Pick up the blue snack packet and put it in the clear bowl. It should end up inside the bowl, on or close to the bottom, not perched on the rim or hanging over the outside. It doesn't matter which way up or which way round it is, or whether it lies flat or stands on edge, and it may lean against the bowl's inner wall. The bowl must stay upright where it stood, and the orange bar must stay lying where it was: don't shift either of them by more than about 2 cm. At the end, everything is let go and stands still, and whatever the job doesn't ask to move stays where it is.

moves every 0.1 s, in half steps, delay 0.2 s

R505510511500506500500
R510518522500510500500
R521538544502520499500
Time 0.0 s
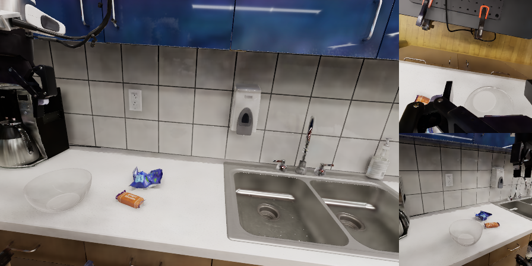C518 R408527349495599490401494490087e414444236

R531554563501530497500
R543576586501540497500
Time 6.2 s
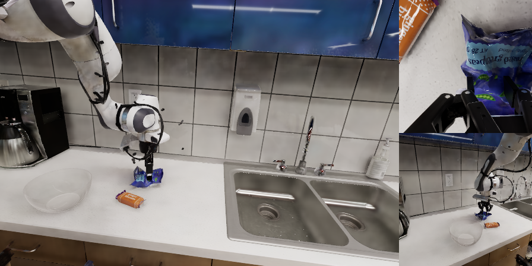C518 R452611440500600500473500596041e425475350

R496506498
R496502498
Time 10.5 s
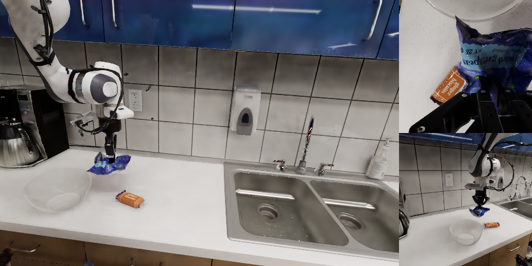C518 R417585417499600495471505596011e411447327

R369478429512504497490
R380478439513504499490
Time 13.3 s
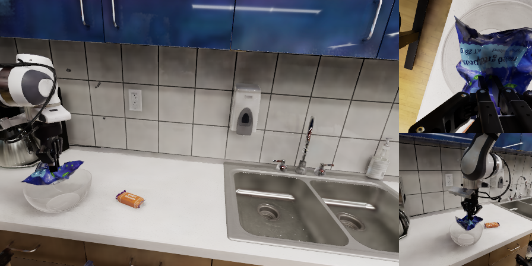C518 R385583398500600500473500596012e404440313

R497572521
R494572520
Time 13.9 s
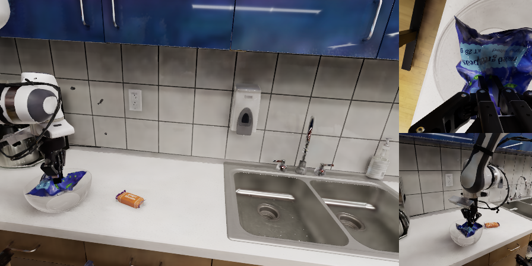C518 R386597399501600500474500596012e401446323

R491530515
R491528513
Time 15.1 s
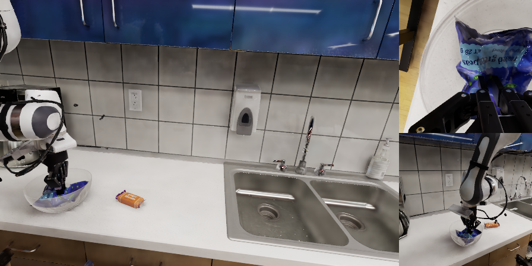C518 R385606400501600500473500596012e399451330

R494504509
R496504505
R498502504
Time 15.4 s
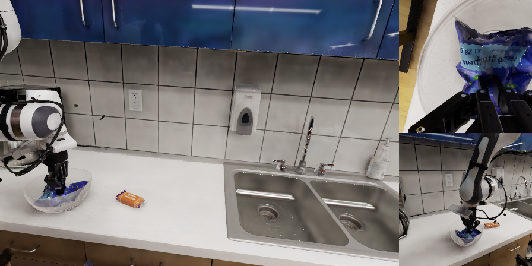C518 R385606400501600500474500597012e399451330

hold
hold
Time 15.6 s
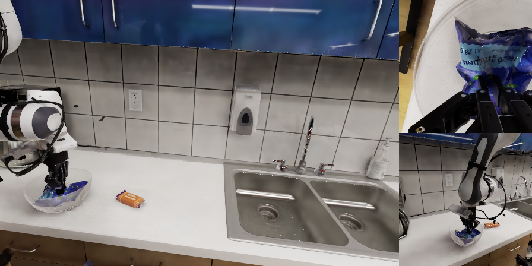C518 R385607401500600500474500596012e399452331

hold
hold
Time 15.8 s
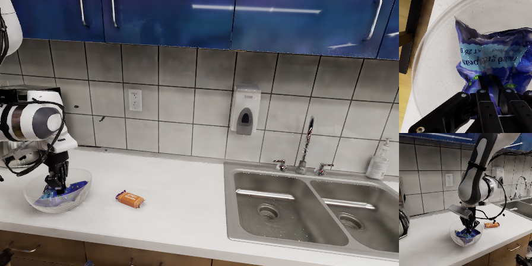C518 R385607401500600500473500596012e399452331

hold
hold
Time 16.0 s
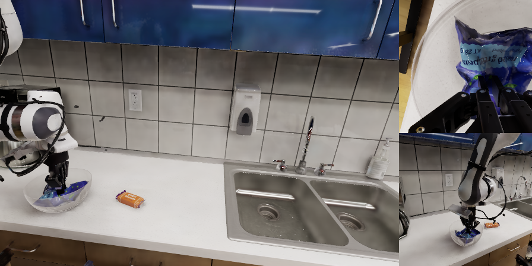C518 R385607401500600500473500596012e399452331

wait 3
R501498497500500500540
R501496497500500500540
R501496497500500500540
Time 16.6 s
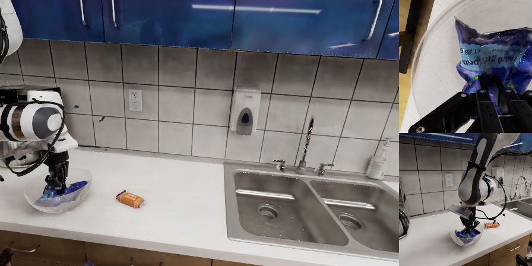C518 R385607401500600500473500596013e399452331

R501496497500500500540
R501484497500500500540
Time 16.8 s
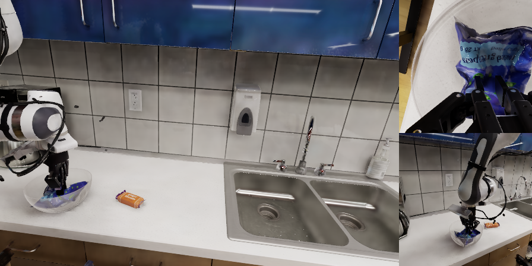C518 R385607401500600500473500596030e399452331

R501472497500500500540
R501446497500500500539
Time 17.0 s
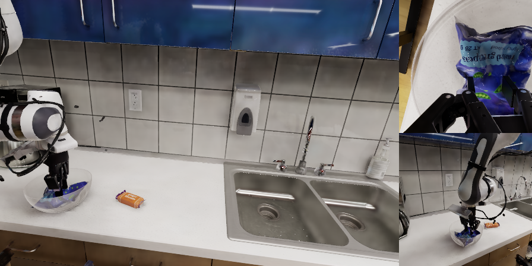C518 R385607401500600500473500596048e399452331

R501424494499500498530
R502398492499500498521
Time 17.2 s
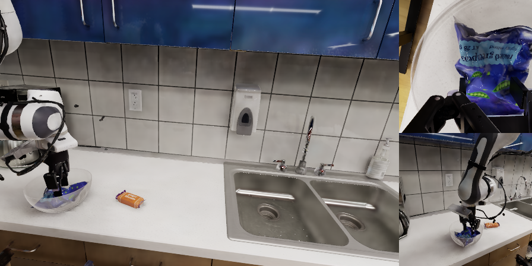C518 R384605402500600500473500596067e400451330

R504380491499500498512
R506382487
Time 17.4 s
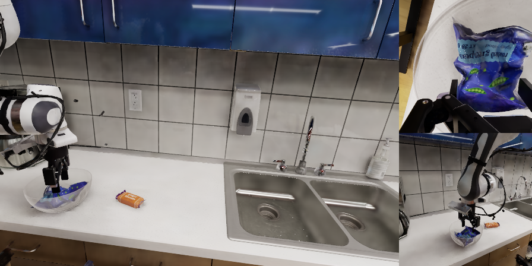C518 R384599403500600500473500596085e400448326

R508390483
R511418481
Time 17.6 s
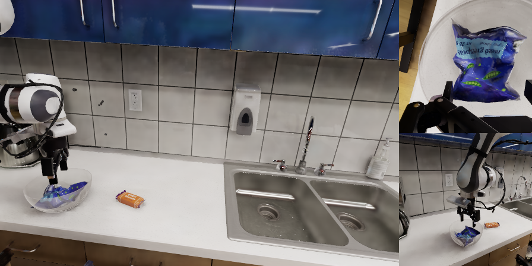C518 R383593403499600500473500596088e401446323

R511440481
R513468482
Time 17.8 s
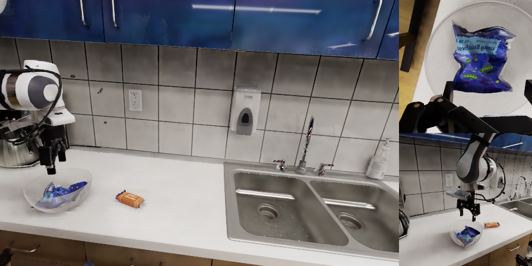C518 R383583403498600500473500596088e403442316

R511486484
R510498486
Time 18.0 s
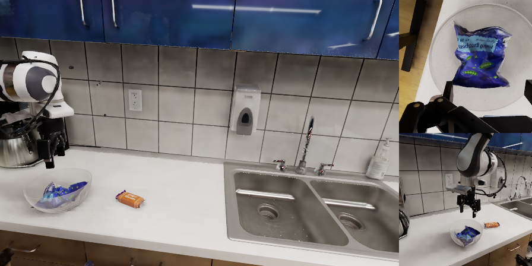C518 R383579403498600500473500596088e404440314

R511500488
R510500489
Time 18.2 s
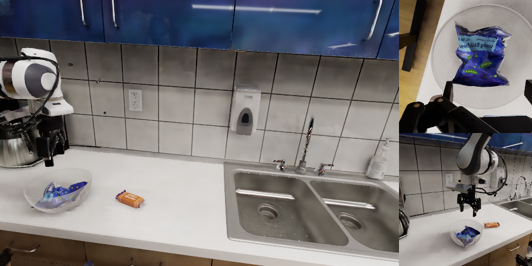C518 R383579402498600500473500596088e404440313

R511500491
R507498493
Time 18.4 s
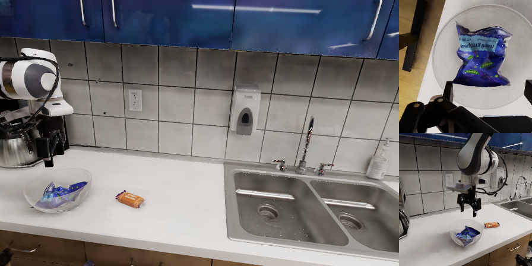C518 R384579402499600500473500596087e404440313

R504496495
R501496497
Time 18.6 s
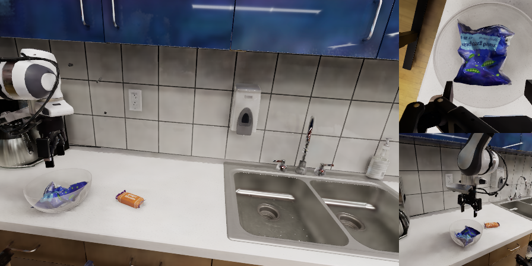C518 R384579402499600500472500596087e404440313

hold
hold
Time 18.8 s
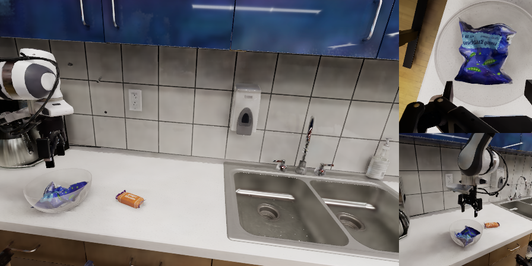C518 R385579401500600500472500596087e404439312

hold
hold
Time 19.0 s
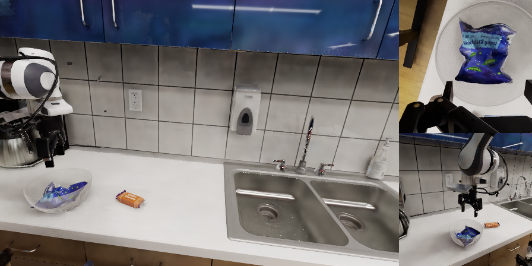C518 R384579401500600500473500596087e404439312

hold
hold
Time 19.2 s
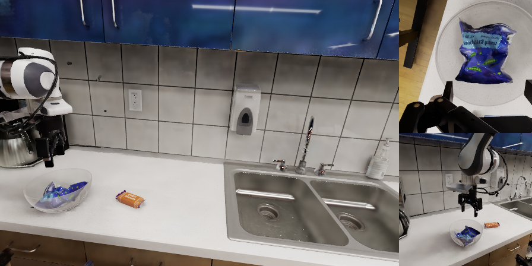C518 R385579401501600500473500596087e404439312

hold
hold
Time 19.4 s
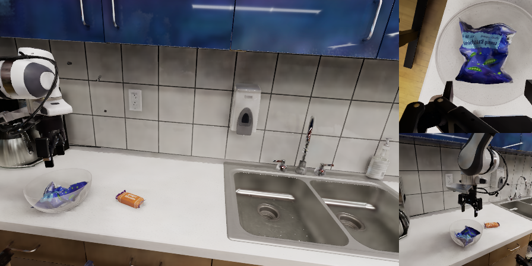C518 R385579401501600500473500596087e404439312

hold
hold
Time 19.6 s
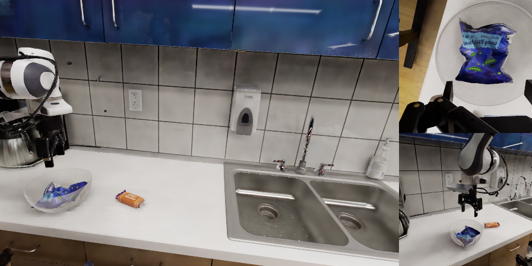C518 R385579401501600500473500596087e404439312

hold
hold
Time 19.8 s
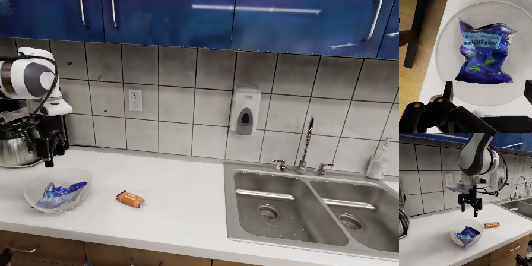C518 R385579401501600500473500596087e404439312

hold
hold
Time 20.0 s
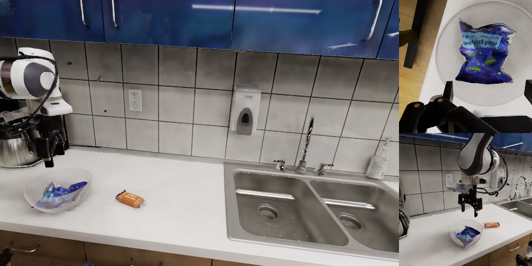C518 R385579401501600500473500596087e404439312

hold
hold
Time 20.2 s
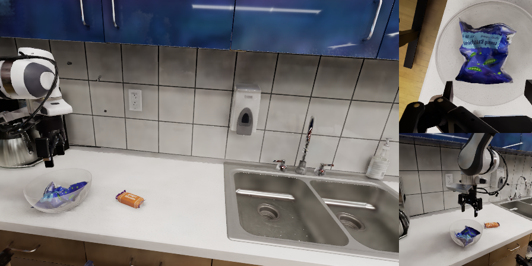C518 R385579401501600500473500596087e404439312

done
